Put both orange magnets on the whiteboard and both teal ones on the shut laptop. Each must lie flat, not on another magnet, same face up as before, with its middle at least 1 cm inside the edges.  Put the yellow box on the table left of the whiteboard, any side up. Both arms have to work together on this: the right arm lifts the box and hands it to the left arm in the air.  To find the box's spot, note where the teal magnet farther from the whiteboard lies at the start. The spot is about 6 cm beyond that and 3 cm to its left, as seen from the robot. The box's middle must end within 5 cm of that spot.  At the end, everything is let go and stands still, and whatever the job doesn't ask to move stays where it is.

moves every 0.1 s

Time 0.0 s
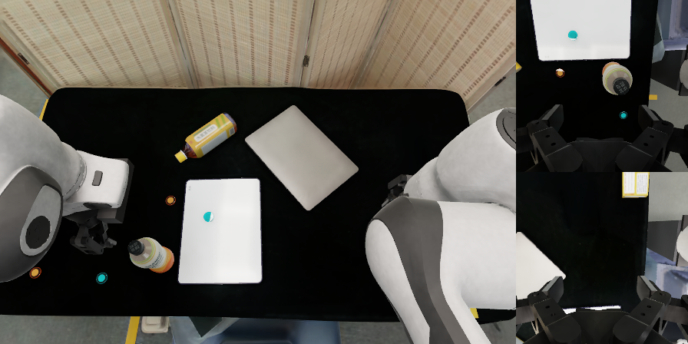C566 R558643282499600499496499400085e555557165 L431642289499600500498500400085e430556170

L493504499500500500462
L486508498500500500462
L474516496500500500465
L463523495500500500474
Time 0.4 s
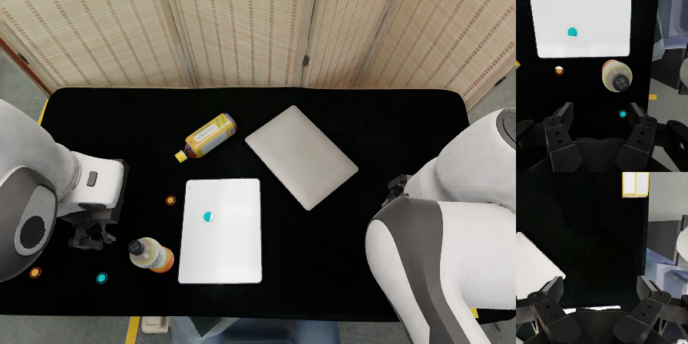C566 R558643282499600499496499400085e555557165 L427643288499600500499500400058e430556170

L457529493500500500483
L455532492500501500493
L456533492
L457533493
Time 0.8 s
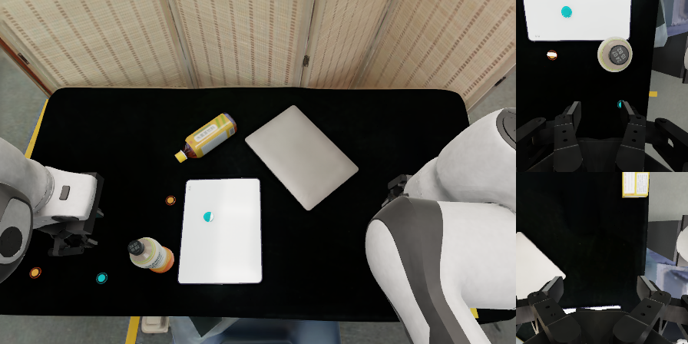C566 R558643282499600499496499400085e555557165 L415650286500600500500500400047e431556171

L457533494500501500500
L457534494
L457534494
L457534494500500501500
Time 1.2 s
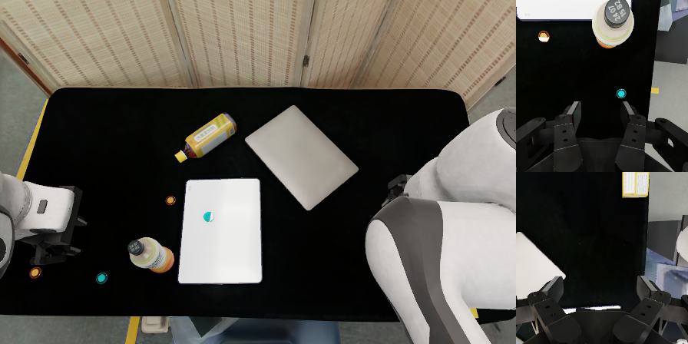C566 R558643282499600499496499400085e555557165 L403658284500600500501500400047e431555174

L457534494
L457534494
L457535493
L457535493
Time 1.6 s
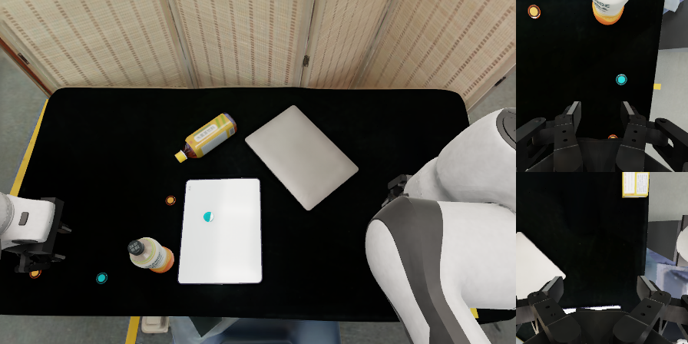C566 R558643282499600499496499400085e555557165 L391666282500600501502501400047e430553179

L457536493499501500500
L457536493
L457536493
L456536494
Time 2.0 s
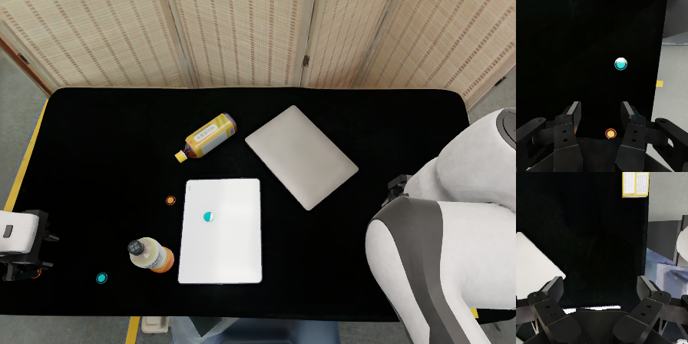C566 R558643282499600499496499400085e555557165 L380674279501600502503502400047e427551188

L455535495498501501500
L454535496
L454536496
L454537496
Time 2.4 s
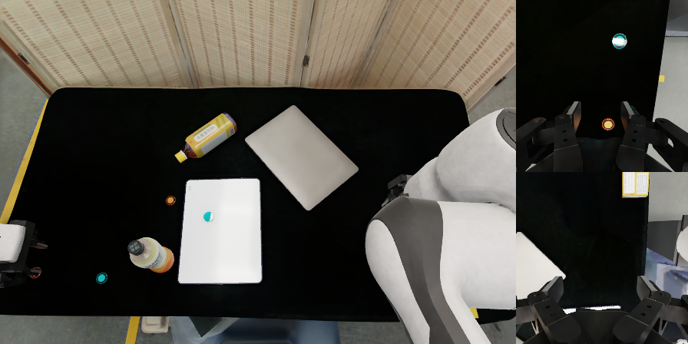C566 R558643282499600499496499400085e555557165 L368683277500600502503502400047e422549199

L455538497498500500500
L456538497
L459538498
L463536499497501501500
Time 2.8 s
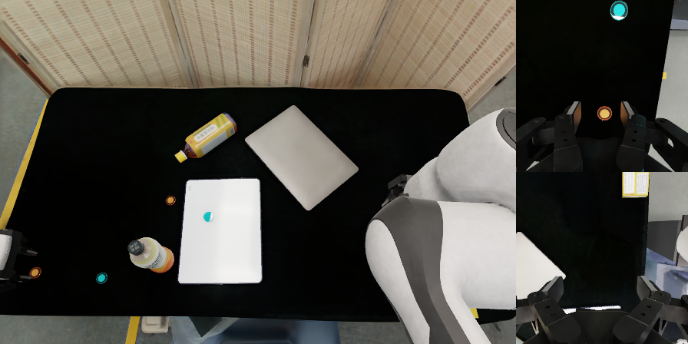C566 R558643282499600499496499400085e555557165 L357691274501600502504502400047e417550212

L469533500497501502500
L478524501497502502500
L482521501498502502500
L485518502
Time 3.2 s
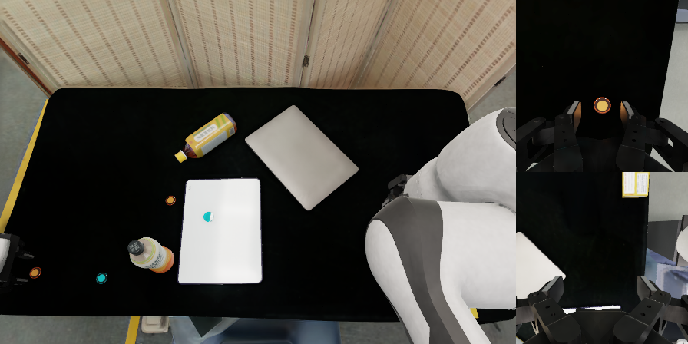C566 R558643282499600499496499400085e555557165 L351698273500600501504501400047e415552223

L487517502
L488517501
L489516501
L491516501
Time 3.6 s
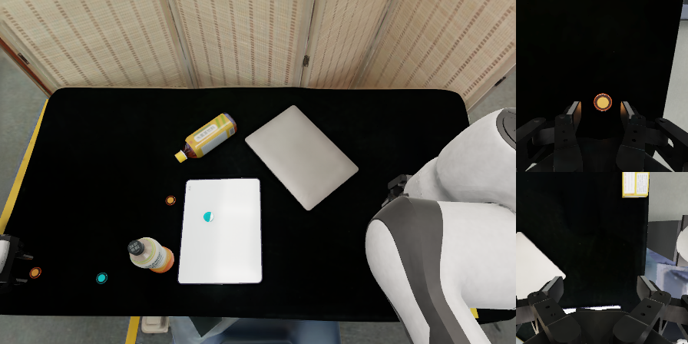C566 R558643282499600499496499400085e555557165 L349700273500600501504501400047e413554228

L492516500
L492516500
L493514500
L494512500
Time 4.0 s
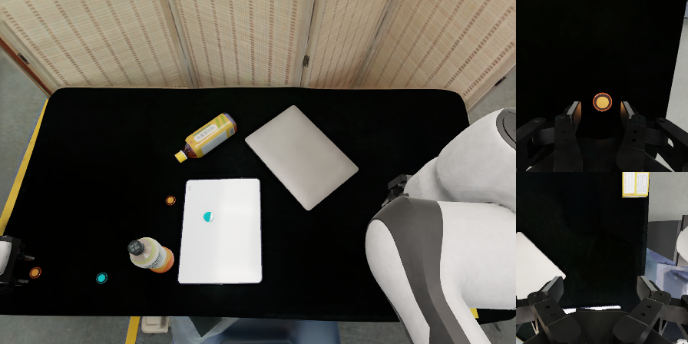C566 R558643282499600499496499400085e555557165 L348703273500600501503501400047e413555231

L495509501
L496507501
L496506501
L496506501
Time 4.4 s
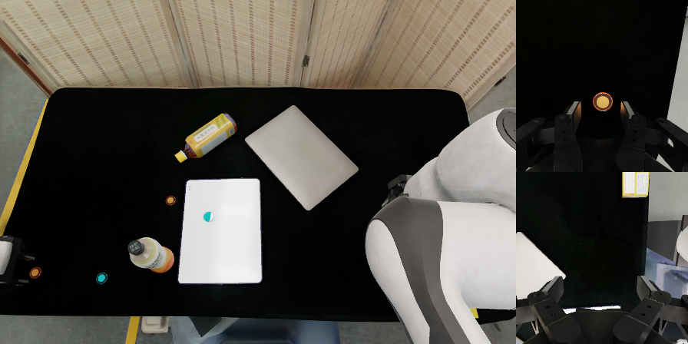C566 R558643282499600499496499400085e555557165 L347704273500600501503501400047e412556232

L496505500
L497504500
L498503500
hold
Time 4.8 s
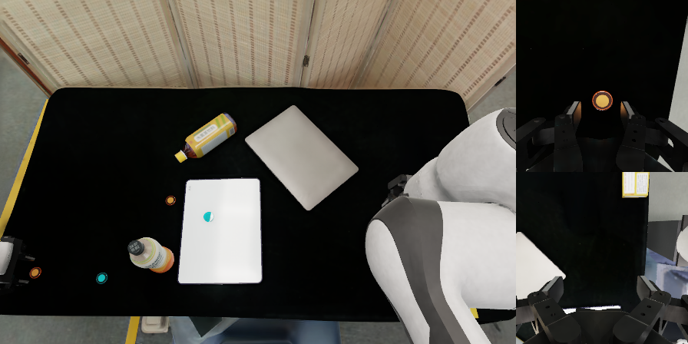C566 R558643282499600499496499400085e555557165 L346705273500600500503500400047e411556234

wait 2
L501498500
L501498500
L501498500
L501498500
L501498500
L501498500
L501498500
L501504499
L501508498
L501512497
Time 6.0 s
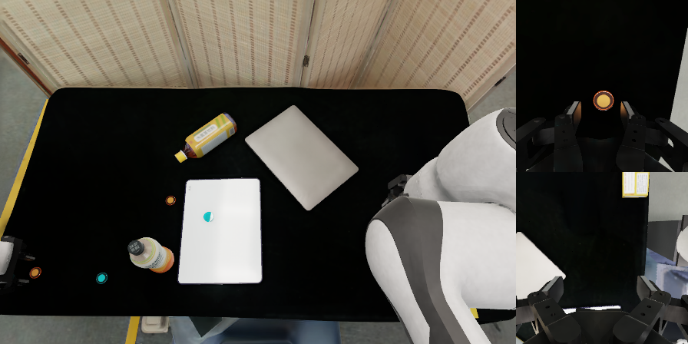C566 R558643282499600499496499400085e555557165 L346706274500600501503501400047e411557234

L501512496
L501514496
L501514496
L501515497
